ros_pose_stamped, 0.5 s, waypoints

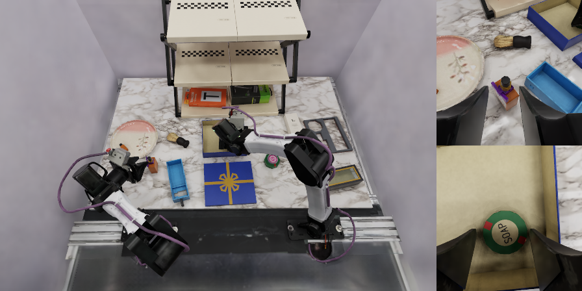R 366 -16 25, 70 -4 -71, -5 -100 1, 65. L 228 337 132, 87 -47 -17, -47 -88 2, 37. Camera -179 54 929, 51 -1 -86, -1 -100 0
right_pose: {position: {x: 0.3661, y: -0.0162, z: 0.0248}, orientation: {x: 0.925, y: -0.019, z: 0.379, w: 0.014}}
right_gripper: {position: 0.0651}
left_pose: {position: {x: 0.2282, y: 0.3374, z: 0.1320}, orientation: {x: 0.744, y: -0.180, z: 0.622, w: 0.164}}
left_gripper: {position: 0.0371}

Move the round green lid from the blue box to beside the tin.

right_pose: {position: {x: 0.3693, y: -0.0176, z: 0.0237}, orientation: {x: 0.925, y: -0.020, z: 0.380, w: 0.013}}
right_gripper: {position: 0.0657}
left_pose: {position: {x: 0.2281, y: 0.3373, z: 0.1318}, orientation: {x: 0.745, y: -0.179, z: 0.621, w: 0.164}}
left_gripper: {position: 0.0367}
